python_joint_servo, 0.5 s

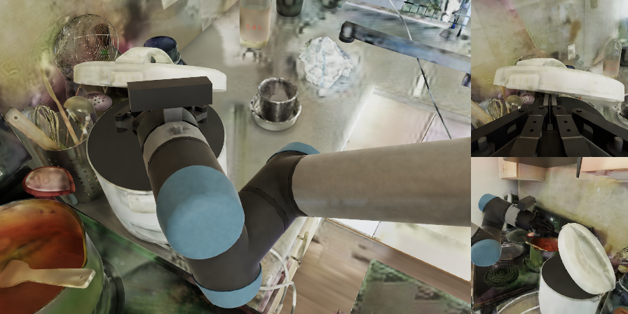R joints -190 -81 122 -202 -121 18, 590 -91 517, 72 -64 -28, -69 -71 -13, 1. Camera 266 247 905, 32 -58 -75, -88 -48 0
arm.servo_j([-3.309, -1.409, 2.128, -3.527, -2.107, 0.313])
arm.gripper.move(0.001)

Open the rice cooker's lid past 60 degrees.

arm.servo_j([-3.467, -1.420, 1.972, -3.385, -1.960, 0.246])
arm.gripper.move(0.000)
